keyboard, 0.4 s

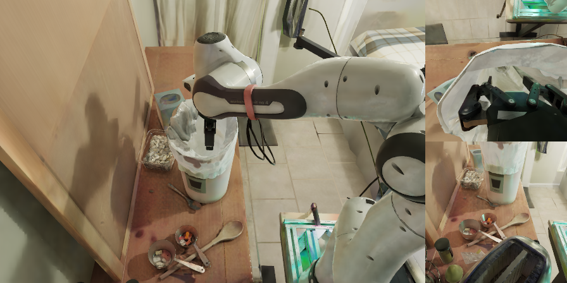R -7 693 644, 0 100 0, -3 0 -100, 85. Camera 941, 0 74 67, 100 0 0

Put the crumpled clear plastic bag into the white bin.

> a2 r89 s5 q1 x1
